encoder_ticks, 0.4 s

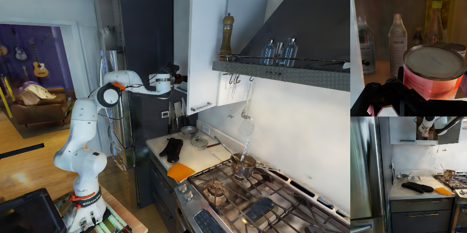R joints 29 22 -39 -76 -85 159 -80, 850 -60 664, 86 -50 -1, -50 -86 0, 74. Camera -207 -775 867, 70 60 -38, 65 -76 0
2375,2300,1603,1181,1075,3852,1136,74

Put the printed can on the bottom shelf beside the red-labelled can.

2276,2380,1625,1283,1177,3962,1061,35
